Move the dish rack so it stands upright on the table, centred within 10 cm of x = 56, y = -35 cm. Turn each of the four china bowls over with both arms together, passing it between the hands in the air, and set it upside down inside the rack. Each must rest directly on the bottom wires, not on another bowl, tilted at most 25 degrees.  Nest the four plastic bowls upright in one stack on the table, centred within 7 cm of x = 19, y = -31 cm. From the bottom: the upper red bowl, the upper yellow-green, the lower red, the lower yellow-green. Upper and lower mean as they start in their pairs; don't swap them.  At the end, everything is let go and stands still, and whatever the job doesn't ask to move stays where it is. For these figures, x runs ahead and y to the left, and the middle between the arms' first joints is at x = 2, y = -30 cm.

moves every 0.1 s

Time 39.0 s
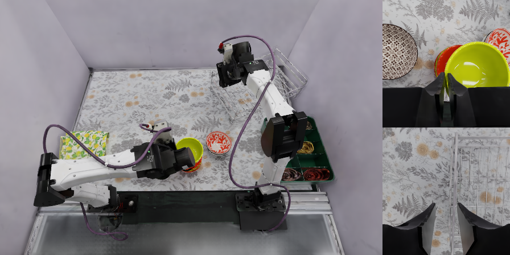C561 R534674403469572562590502544032 L481679323504566575596476516005

R508502509503503499500 L495497503505498503496
R507503508502502499500 L495496503506498502496
R506503507502502499500 L495495503506498502496
R506503507 L494495503506498503496
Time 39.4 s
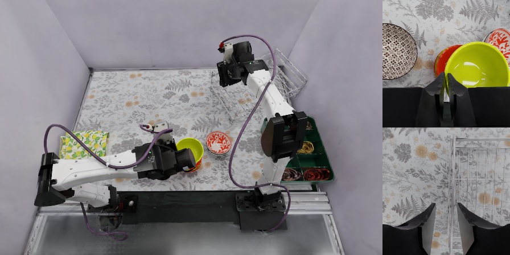C561 R534674404469572563590501543032 L482679323503565576596476517005

R506504506 L494496504505499503496
R504504504 L494497504503499503496
R502504501 L495499502502499502496
R500503500 L496500501
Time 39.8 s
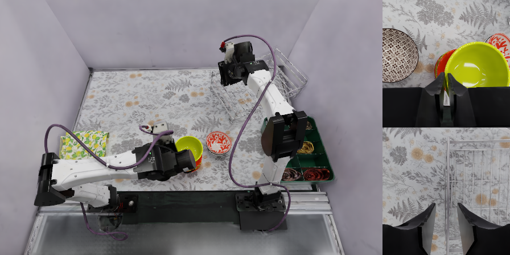C561 R535675405471571564591500541032 L481678324502562578596476517005

R500502499 L497500500
L498501499
hold
hold
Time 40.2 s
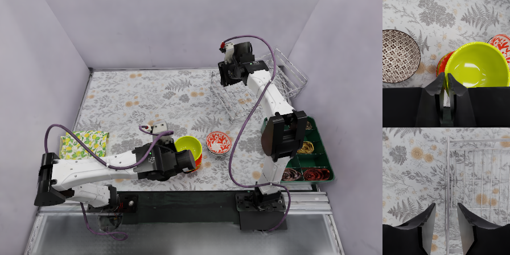C561 R536675405471571564591500541032 L480678324501562579596477517005

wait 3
R500504500 L502507500500501501496
R500509501 L504515501500502502496
R500517502 L505523502500503502496
R500520503501501500500 L508525502501504502496
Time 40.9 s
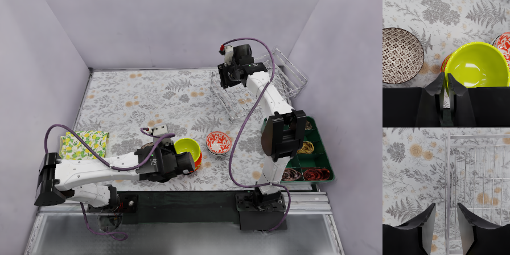C561 R536679405471572563591500542032 L479683323499562578597481517005

R499515504 L509519503501503501496
R499512505 L510513503
R499507506503501501500 L510508503501502498496
R498508505 L509507502501502498496
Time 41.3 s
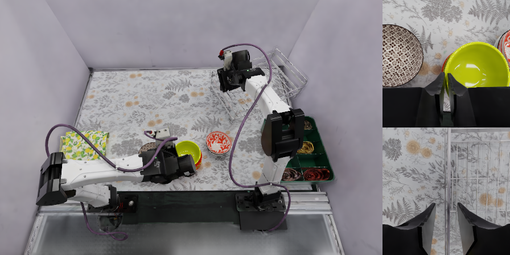C561 R536685405471572563591500542032 L479687324499562578597482515005

R498507504 L507507502
R498504504 L507505502
R498504504 L506506502
R499505503 L505507502
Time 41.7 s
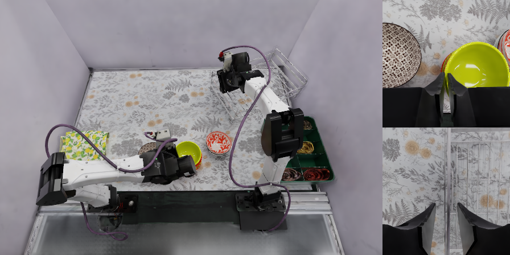C561 R536686405471572563591500542032 L480689324500562578597481515005

R499507502 L505509502
R499508502 L504510502
R499504502 L504508501
R499501503 L504505501
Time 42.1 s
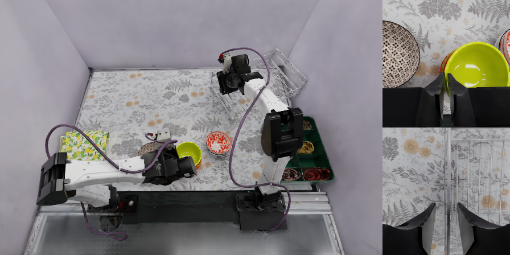C561 R536689405471572563591500542032 L480691324501562579597480515005

R499500502 L503503501
R499499502 L503502501
R499500502 L503502501
L502502501
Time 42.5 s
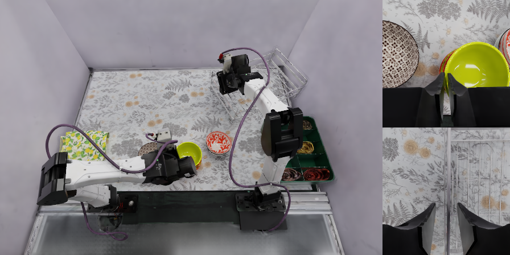C561 R536689406471571564591500542032 L481691324501562579597480515005

L502502501
hold
hold
hold
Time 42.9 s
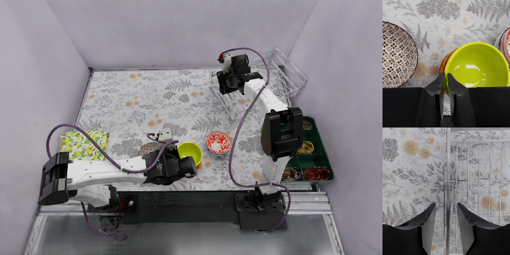C561 R536689406471571564591500541032 L481692324501562579597481514005

hold
hold
R499499500500500500467 L500500500500500500524
R499499500500500500467 L500500500500500500524
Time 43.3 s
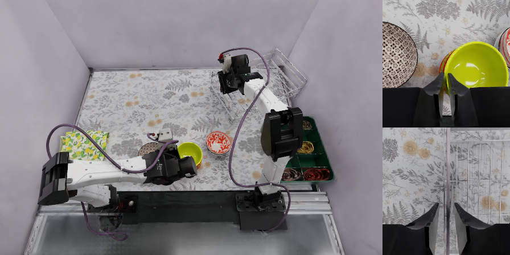C561 R536689406472571564591500541014 L481692324501562579597481513016

R499499500500500500477 L500500500500500500521
hold
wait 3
R492499497 L500495500
R484499495 L500489500
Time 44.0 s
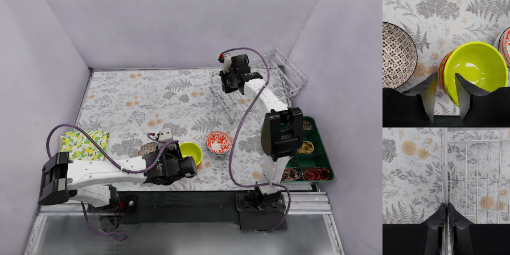C561 R536689406472571564591499540005 L481692324501562579597481513028

R471498491500499501496 L498480500
R459497487500498501496 L496471500
R450497484500496501496 L485467502
R447498482499495501496 L472469502500501498500
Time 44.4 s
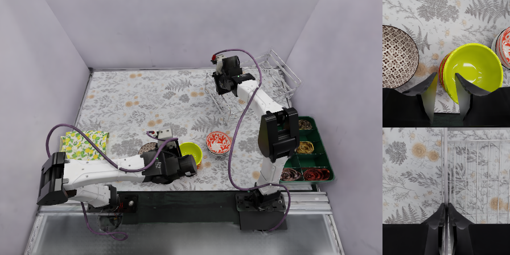C561 R527689404473571565591499540005 L480687324501561579597481513028

R447497482499495501496 L459475503500501498505
R448497482499496501496 L452484503500502499505
R449497483500496501496 L451497501499503502507
R450497484500497501496 L454504500498504503500
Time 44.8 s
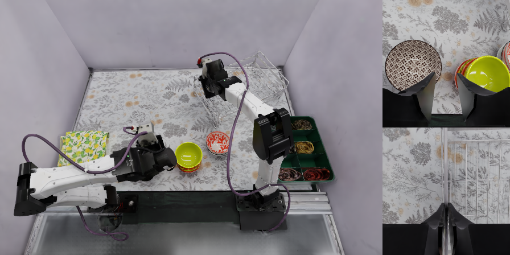C561 R513689399470571563590499544005 L466681326502559581597478513034

R451497484500497501496 L458506500497505502507
R450496485500497501496 L461505501497505500500
R450496485499496501496 L464505501498506499500
R450496484499496501496 L466506500498507499500
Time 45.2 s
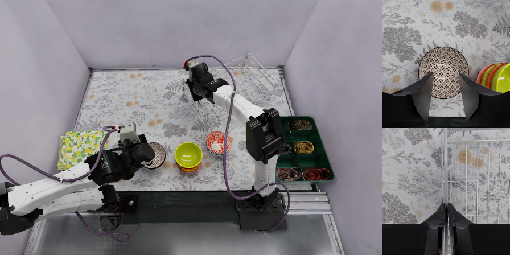C561 R499689395468571563589499546005 L450683327501559581597480514040

R450496483499496501496 L472509500498507499500
R453496483500496501496 L480510500498508499500
R464496486 L493508499498508499500
R470496487 L503508499498508498500
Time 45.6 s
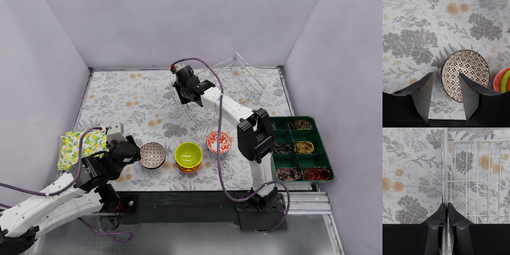C561 R487689392466571562588500548005 L440686328501559581597481513040

R474496489 L510506499498508497500
R475496490499498500496 L510506499499506496500
R475496490 L510504500500505495500
R480496490 L509502500500504495500
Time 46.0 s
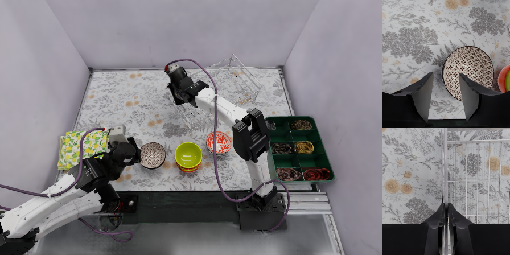C561 R481689391466571562588500548005 L440688327503560580598483510040

R483496491500497500496 L509499500500503495500
R484496491500497500496 L509497501500502495500
R483496491500497500496 L509497501500502495500
R482496491500497500496 L509497501500502495500
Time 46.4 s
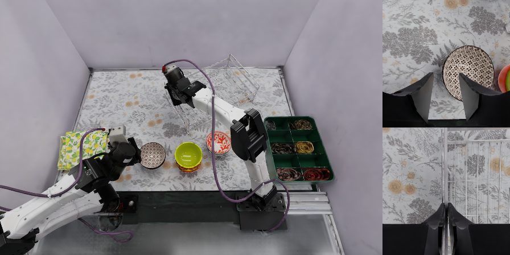C561 R479689390467571562588499548005 L440689327504560580598482509040

R482496490500497500496 L509497501500502495500
R484496491500497500496 L508498500500502496500
R487496492500497500496 L506498500500501497500
R489496493500497500496 L503499500
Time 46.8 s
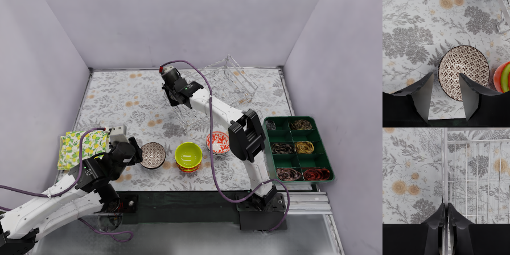C561 R476689389467571562588499548005 L442688328507560580598479507040

R491496493500497500496 L502499500
R491496493500497500496
R491496493500497500496
R491496493500497500496
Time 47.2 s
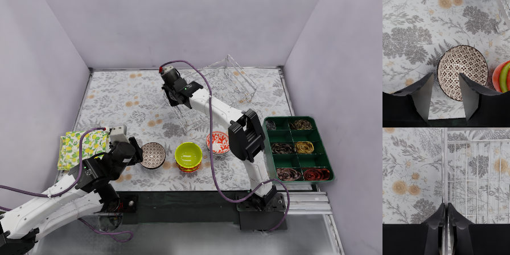C561 R476689389467571562588499548005 L442688328507560580597479507040

R492496494500497500496
R494496495
R497496498
R499496501
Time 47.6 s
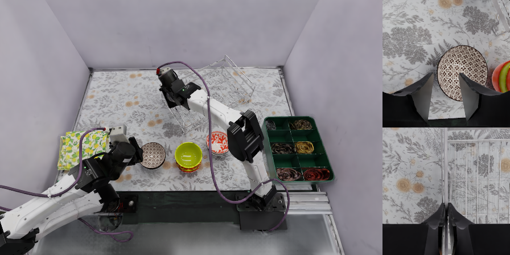C561 R474689387466572561587499550005 L443688328507560580597478508040

R500496502
R500496502
R500496502
R500496502
R500496502
R500496502
R500496502
R500496502
R501497502
R501497502
R500497502
R500497502
R499497501
R499497501
R499497501
R499497501 L498507501
R500497501 L497514502499500501500
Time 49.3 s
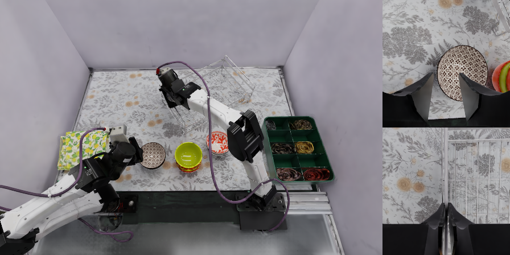C561 R474689387465572560586499551005 L442688328507560580597478508040

R499497501 L497523503498500502500
R500497501 L497528502497501502500
R500497501 L499528501497502502500
R500497502 L502524500497503501500
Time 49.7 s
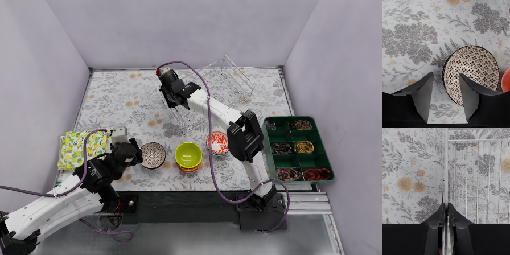C561 R474689387465572560586499551005 L440694328503562579598481511040

R500497502 L504519500498504500500
R500497502 L504517500498503500500
R500497501 L503516500499503499500
R500497501 L503517499499503500500
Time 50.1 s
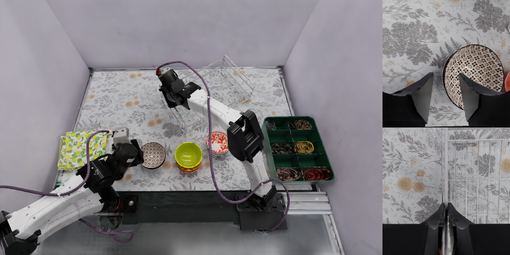C561 R474689387465572560586499551005 L441698329504562578598481510040

R500497501 L503518498499503500500
R500497502 L503516498499503499500
R500497502 L503513499499503499500
R500497501 L503510499
